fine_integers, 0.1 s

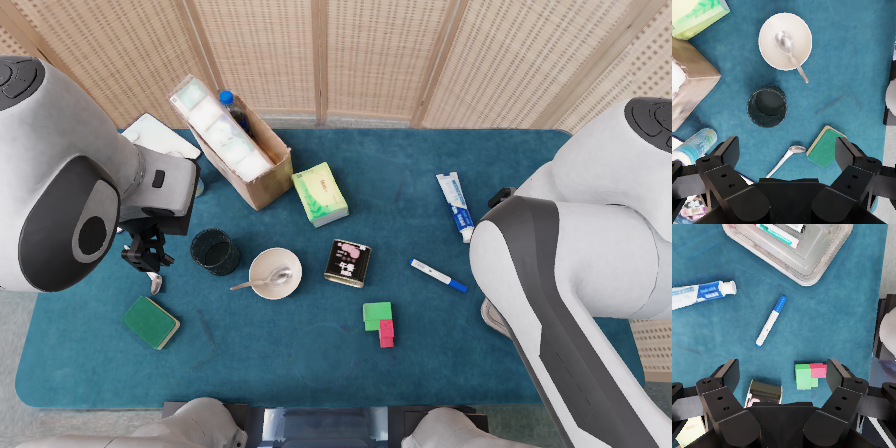R 326 -257 302, -1 0 -100, -100 -4 1, 77. L 330 250 319, 1 1 -100, -100 2 -1, 85. Camera 151 -4 855, 36 0 -93, 4 -100 2
32619,-25690,30171,22620,-21686,-155,7700,33046,24958,31940,-21929,22283,45,8500

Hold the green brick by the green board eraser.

32250,-22949,26341,25708,-18781,-1234,7700,33046,24958,31940,-21929,22283,45,8500
